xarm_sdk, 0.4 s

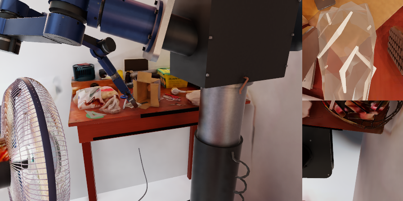R 333 -426 259, 2 1 -100, 0 -100 -1, 75. L 442 128 21, 0 -53 -85, -99 14 -8, 55. Camera -552 466 405, 86 -38 -33, -40 -92 0
right.set_servo_cartesian([332.6, -426.0, 259.2, -179.5, -1.0, 0.2])
right.set_gripper_position(848)
left.set_servo_cartesian([442.2, 127.9, 20.5, -174.5, -31.3, -100.9])
left.set_gripper_position(615)

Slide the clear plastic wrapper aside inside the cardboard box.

right.set_servo_cartesian([332.6, -426.0, 259.2, -179.5, -1.1, 0.1])
left.set_servo_cartesian([439.1, 128.5, 19.7, -174.4, -31.3, -101.0])
left.set_gripper_position(514)
